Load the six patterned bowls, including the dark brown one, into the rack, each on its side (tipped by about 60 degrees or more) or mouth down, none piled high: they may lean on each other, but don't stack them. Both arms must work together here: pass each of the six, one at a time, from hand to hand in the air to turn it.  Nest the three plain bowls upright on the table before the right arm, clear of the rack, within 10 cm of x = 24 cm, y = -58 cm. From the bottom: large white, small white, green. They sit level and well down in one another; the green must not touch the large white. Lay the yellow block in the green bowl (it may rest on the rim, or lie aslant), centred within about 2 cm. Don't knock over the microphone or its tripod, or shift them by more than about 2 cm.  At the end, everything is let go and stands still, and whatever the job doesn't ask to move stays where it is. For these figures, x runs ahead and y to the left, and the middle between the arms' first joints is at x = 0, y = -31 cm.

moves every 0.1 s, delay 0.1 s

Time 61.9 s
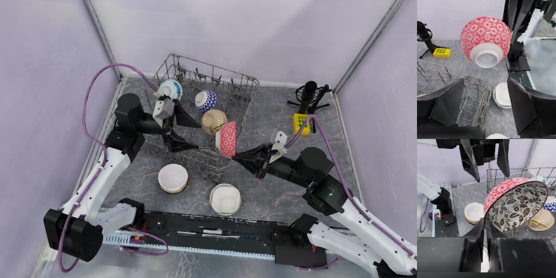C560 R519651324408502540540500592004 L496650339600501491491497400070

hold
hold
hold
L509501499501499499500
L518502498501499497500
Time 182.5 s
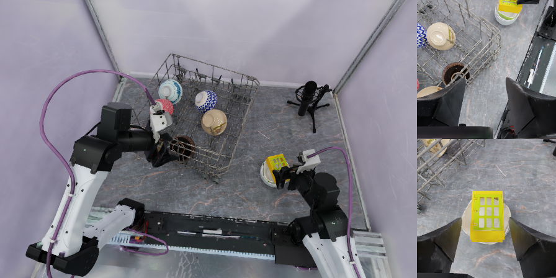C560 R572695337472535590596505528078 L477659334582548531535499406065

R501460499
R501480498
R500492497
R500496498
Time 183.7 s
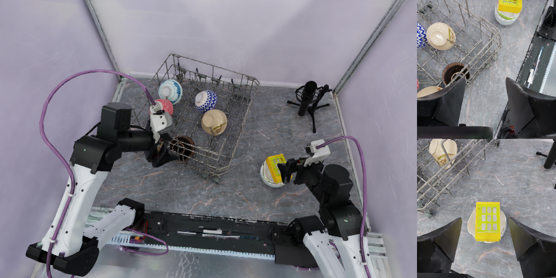C560 R572683336472535590596504528078 L477659334582548531535499406065

hold
hold
hold
hold
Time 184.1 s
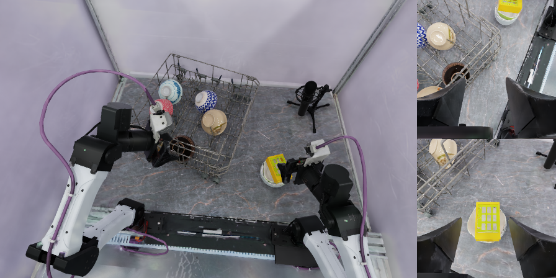C560 R572683336472535590596504528078 L477659334582548531535499406065

hold
hold
hold
hold
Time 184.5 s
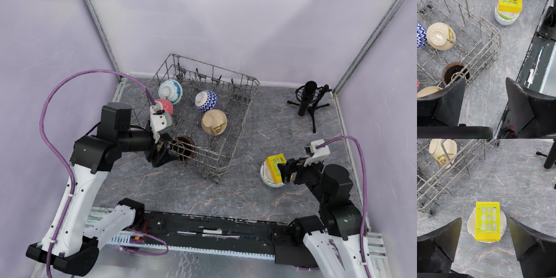C560 R572683336472535590596504528078 L477659334582548531535499406065

hold
hold
hold
hold
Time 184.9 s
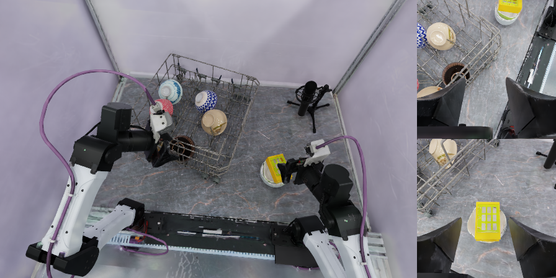C560 R572683336472535590596504528078 L477659334582548531535499406065

done
